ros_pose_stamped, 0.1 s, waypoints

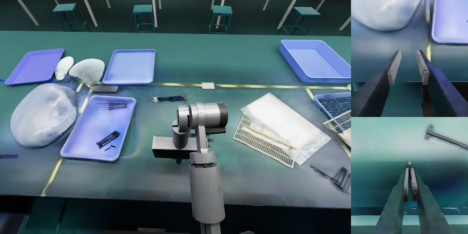R 434 -163 31, -1 0 -100, -1 -100 0, 4. L 404 397 133, 33 0 -94, -1 -100 0, 24. Camera 274 -154 584, 55 1 -83, 3 -100 0
right_pose: {position: {x: 0.4342, y: -0.1628, z: 0.0309}, orientation: {x: -1.000, y: 0.005, z: 0.004, w: 0.002}}
right_gripper: {position: 0.0044}
left_pose: {position: {x: 0.4044, y: 0.3971, z: 0.1333}, orientation: {x: 0.986, y: -0.004, z: 0.166, w: 0.001}}
left_gripper: {position: 0.0244}

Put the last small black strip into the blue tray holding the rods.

right_pose: {position: {x: 0.4336, y: -0.1632, z: 0.0304}, orientation: {x: -1.000, y: 0.001, z: 0.004, w: 0.001}}
right_gripper: {position: 0.0000}
left_pose: {position: {x: 0.4043, y: 0.3996, z: 0.1330}, orientation: {x: 0.986, y: -0.004, z: 0.166, w: 0.001}}
left_gripper: {position: 0.0250}
